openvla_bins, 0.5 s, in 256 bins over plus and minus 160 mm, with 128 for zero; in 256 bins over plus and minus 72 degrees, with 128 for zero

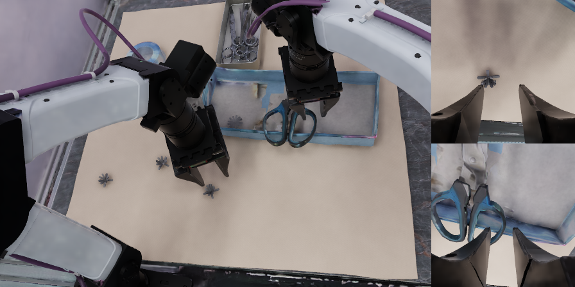R 162 -59 746, 20 28 94, 98 -13 -17, 28. L -9 51 764, 28 40 87, 93 -34 -15, 39. Camera 703, -23 -50 -84

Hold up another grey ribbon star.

129 129 129 127 129 128 84 128 136 134 123 126 130 118
